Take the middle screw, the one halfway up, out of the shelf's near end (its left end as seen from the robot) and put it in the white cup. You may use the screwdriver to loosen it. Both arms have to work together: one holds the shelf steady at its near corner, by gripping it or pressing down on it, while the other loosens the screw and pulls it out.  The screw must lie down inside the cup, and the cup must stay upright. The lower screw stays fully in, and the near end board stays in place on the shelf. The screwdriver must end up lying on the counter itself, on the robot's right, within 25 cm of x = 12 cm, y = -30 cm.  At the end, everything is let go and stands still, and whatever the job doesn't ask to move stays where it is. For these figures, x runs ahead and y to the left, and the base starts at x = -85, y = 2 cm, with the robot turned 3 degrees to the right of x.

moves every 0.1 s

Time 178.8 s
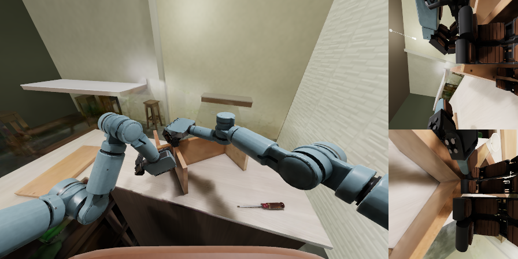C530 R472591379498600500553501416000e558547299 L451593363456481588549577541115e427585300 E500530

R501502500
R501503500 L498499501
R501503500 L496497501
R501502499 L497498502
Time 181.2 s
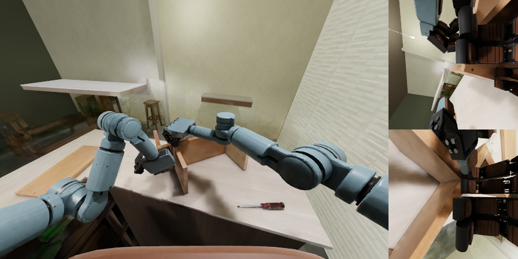C530 R472591379498600500553501415000e558547299 L450593365456483588550577540109e426584301 E500530

R501502499 L500502501499500500500
R501503499 L501502500499501500495
R500502500 L501502500499501500495
R500502500 L500502500
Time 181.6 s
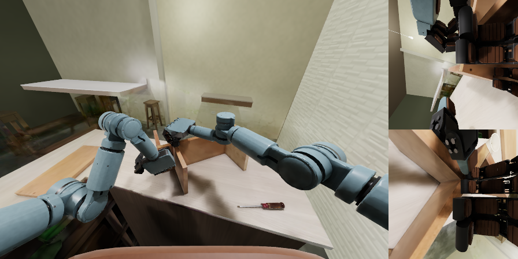C530 R472591379498600500553501415000e558547299 L450594365457484589550578538103e426584301 E500530

R501503499 L500502501499500500500
R501503499 L500503501498500499500
R501502500 L500502501
R501502500
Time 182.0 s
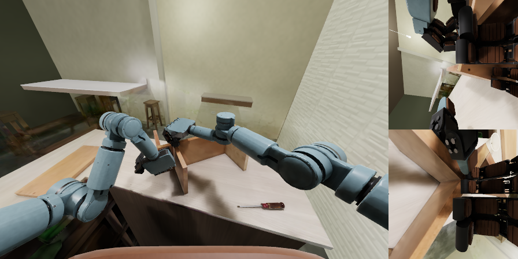C530 R472591379498600500553501415000e558547299 L450595365457487589551578536101e426584301 E500530

R500503499 L500501501498501500496
R500503499 L500502501497501499500
R501502500 L499502501
R501502500 L500501501499500500500
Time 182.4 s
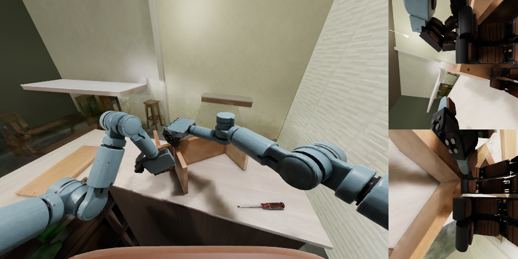C530 R472591379498600500553501415000e558547299 L450596366458490590552579534097e426583301 E500530

R501502500
R501502499
R500503499
R500503500
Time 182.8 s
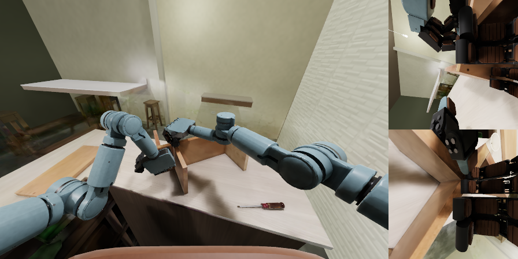C530 R472591379498600500553501415000e558547299 L450596366458490590552579533096e426583301 E500530

R501502500
R501502500
R500502499
R501503499
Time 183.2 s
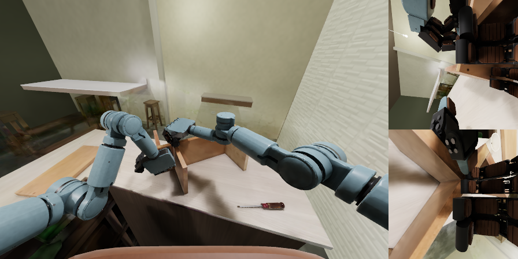C530 R472591379498600501553501415000e558547299 L450596366458490590552579533096e426583301 E500530

R501503500 L499501501498501499500
R501502500 L500502502497501499500
R500502499
R500502500 L500501501498500500496
